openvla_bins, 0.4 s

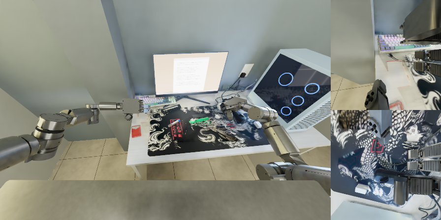R 479 37 841, 22 81 54, -23 58 -78, 59, tips -59 -58 142, -75 -126 142, -51 -144 139, -6 -90 64. L -203 17 825, -23 34 91, 82 -43 37, 93, tips -60 63 142, -80 166 130, -58 193 128, -11 105 32. Base. Camera 686, 1 -69 -72

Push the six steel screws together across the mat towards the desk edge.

128 130 129 127 128 128 126 128 128 128 128 128 128 128 128 128 128 128 128 128 128 128 128 128 128 189 128 128 128 128 128 128 128 128 128 128 128 128 128 128 128
